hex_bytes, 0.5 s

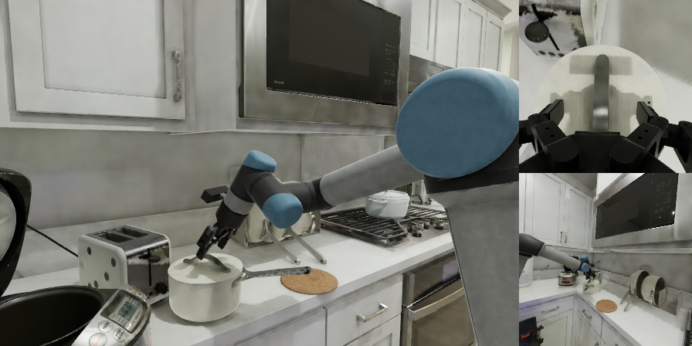R -131 286 784, -47 85 25, 47 0 88, 84. Camera 449, 0 10 100, 100 0 0

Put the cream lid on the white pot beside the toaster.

6B07FF5987FE7F7806002
